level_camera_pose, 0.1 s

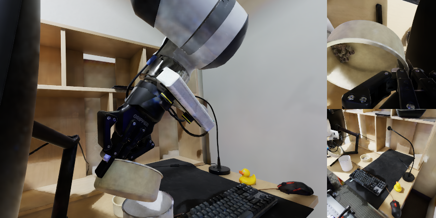R -104 83 273, -55 82 -17, -53 -51 -68, 6. Camera 331, 0 -5 100, 100 5 0
R474521318445582483447449432006

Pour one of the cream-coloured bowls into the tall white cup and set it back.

R472520317443581485444449434000
